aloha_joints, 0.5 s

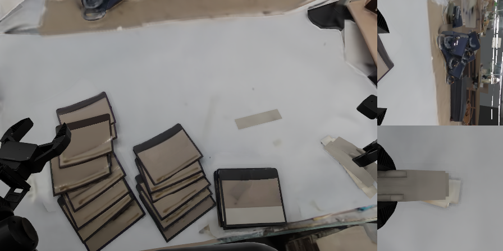R joints 72 -82 -68 -116 -22 77 64, 298 -554 67, 0 0 -100, 50 -86 0, 42. L joints -1 9 28 -148 -1 70 -46, 474 322 207, 93 -28 -25, -28 -96 2, 94. Camera 149 4 720, 45 -6 -89, -14 -99 0
[-0.020, 0.164, 0.488, -2.580, -0.016, 1.216, -0.799, 1.00, 1.249, -1.434, -1.194, -2.030, -0.376, 1.348, 1.121, 0.44]

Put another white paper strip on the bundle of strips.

[-0.020, 0.164, 0.488, -2.580, -0.016, 1.216, -0.799, 1.00, 1.237, -1.439, -1.156, -2.014, -0.441, 1.329, 1.044, 0.33]
